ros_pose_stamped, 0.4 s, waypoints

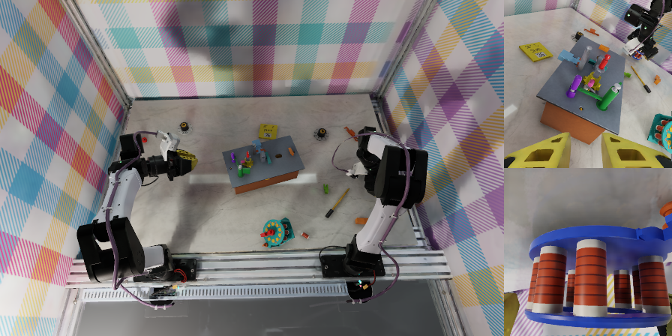R 290 -471 43, -19 -60 -78, 92 -38 6, 93. L 300 203 210, 36 -87 -33, -79 -47 38, 20. Camera -162 21 959, 49 -1 -87, -2 -100 -1
right_pose: {position: {x: 0.2900, y: -0.4713, z: 0.0431}, orientation: {x: 0.789, y: 0.518, z: -0.258, w: 0.209}}
right_gripper: {position: 0.0933}
left_pose: {position: {x: 0.2998, y: 0.2028, z: 0.2103}, orientation: {x: 0.756, y: -0.302, z: 0.407, w: 0.414}}
left_gripper: {position: 0.0196}

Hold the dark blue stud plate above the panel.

right_pose: {position: {x: 0.2985, y: -0.4740, z: 0.0403}, orientation: {x: 0.792, y: 0.511, z: -0.248, w: 0.222}}
right_gripper: {position: 0.0925}
left_pose: {position: {x: 0.3000, y: 0.2023, z: 0.2108}, orientation: {x: 0.757, y: -0.301, z: 0.408, w: 0.413}}
left_gripper: {position: 0.0188}
